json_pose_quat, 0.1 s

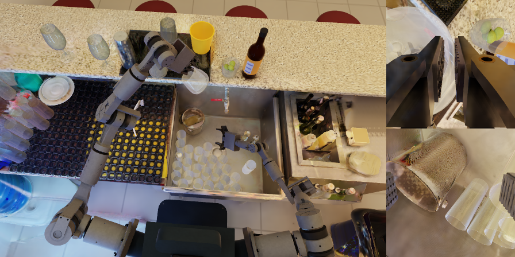R 575 -125 208, 46 52 -72, -84 -1 -54, 80. L 626 30 814, 38 -35 -86, 59 -62 52, 8. Camera 20 -3 1602, 39 2 -92, 7 -100 1
{"right": {"position": [0.575, -0.125, 0.208], "rotation": [0.375, -0.710, 0.596, -0.007], "gripper": 0.080}, "left": {"position": [0.626, 0.030, 0.814], "rotation": [0.241, 0.892, 0.365, 0.117], "gripper": 0.008}}

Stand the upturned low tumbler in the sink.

{"right": {"position": [0.573, -0.099, 0.253], "rotation": [0.414, -0.660, 0.624, 0.067], "gripper": 0.081}, "left": {"gripper": 0.000}}
